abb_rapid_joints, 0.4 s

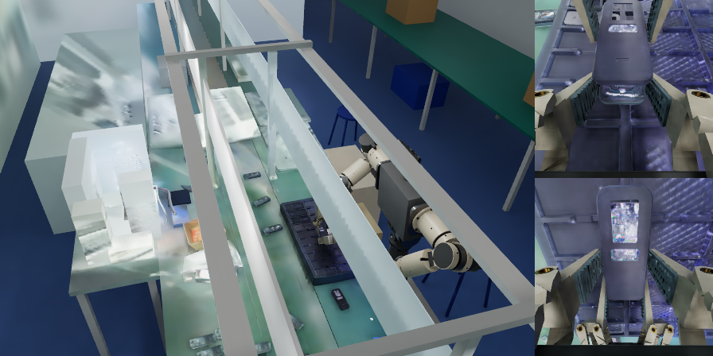R joints 159 -104 40 84 52 -123 -15, 349 -174 111, 0 8 -100, -100 0 0, 46. L joints -117 -122 147 -75 -22 72 25, 349 -126 86, 0 -71 -71, -100 -1 1, 45. Camera 1052 1438 1777, -19 -77 -60, -97 24 0
T_ROB_R: MoveAbsJ [158.9,-104.5,39.9,83.8,51.8,-122.8,-14.9], vmax, fine, tool0;
T_ROB_R: g_MoveTo 46.1;
T_ROB_L: MoveAbsJ [-117.4,-121.9,147.1,-75.4,-21.9,72.4,24.8], vmax, fine, tool0;
T_ROB_L: g_MoveTo 45.1;

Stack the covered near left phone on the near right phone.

T_ROB_R: MoveAbsJ [158.3,-105.0,39.1,82.7,51.0,-121.3,-15.3], vmax, fine, tool0;
T_ROB_R: g_MoveTo 33.2;
T_ROB_L: MoveAbsJ [-117.4,-121.8,147.1,-75.4,-21.9,72.5,24.8], vmax, fine, tool0;
T_ROB_L: g_MoveTo 32.6;
